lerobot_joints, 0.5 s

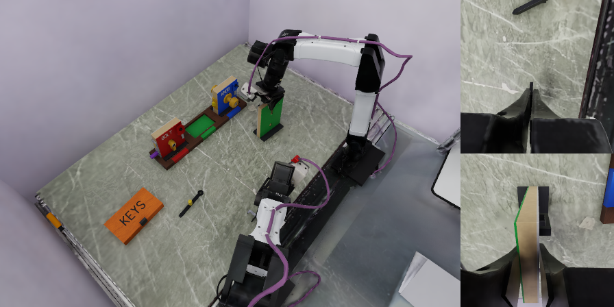R joints 18 103 93 -74 -18 -63, 319 -177 152, 1 33 -94, 99 -14 -4, 20. L joints -67 70 31 -10 1 21, 122 37 57, 24 -61 -75, -97 -11 -22, 4. Camera -47 446 939, 36 -41 -84, -75 -67 0
{"right_j1.pos": 17.8, "right_j2.pos": 103.1, "right_j3.pos": 92.9, "right_j4.pos": -74.0, "right_j5.pos": -18.3, "right_j6.pos": -62.8, "right_grip.pos": 22, "left_j1.pos": -67.3, "left_j2.pos": 70.1, "left_j3.pos": 30.8, "left_j4.pos": -10.0, "left_j5.pos": 0.7, "left_j6.pos": 21.0, "left_grip.pos": 4}

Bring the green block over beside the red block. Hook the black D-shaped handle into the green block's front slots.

{"right_j1.pos": 18.4, "right_j2.pos": 100.3, "right_j3.pos": 88.5, "right_j4.pos": -69.3, "right_j5.pos": -19.3, "right_j6.pos": -62.6, "right_grip.pos": 0, "left_j1.pos": -67.3, "left_j2.pos": 70.1, "left_j3.pos": 30.8, "left_j4.pos": -10.0, "left_j5.pos": 0.7, "left_j6.pos": 21.0, "left_grip.pos": 0}
